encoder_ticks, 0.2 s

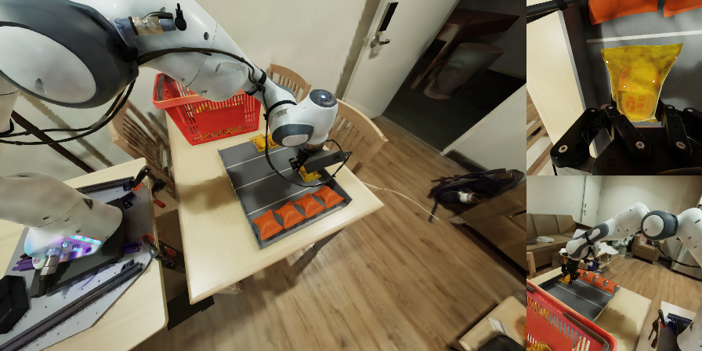R joints -12 55 2 -80 12 142 -101, 747 -114 48, 16 12 -98, -98 15 -14, 52. Camera 385 -421 575, 29 53 -80, 88 -48 -1
1915,2668,2066,1134,2186,3665,901,52

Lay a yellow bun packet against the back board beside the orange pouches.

1917,2726,2071,1213,2185,3651,906,52
